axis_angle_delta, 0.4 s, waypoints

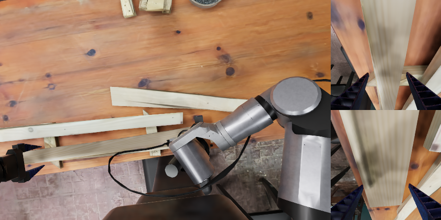R 158 -157 42, 0 -22 -97, 100 0 0, 93. L 162 519 41, 0 -25 -97, 100 -1 0, 78. Camera 292 -43 791, -2 3 -100, -15 -99 -3

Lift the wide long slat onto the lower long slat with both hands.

right position: 0.3 -1.6 2.5; rotation: -0.04 -0.69 0.72 0.3; gripper: 9.4
left position: 0.8 -1.8 2.7; rotation: -0.93 -0.12 0.34 0.2; gripper: 7.8
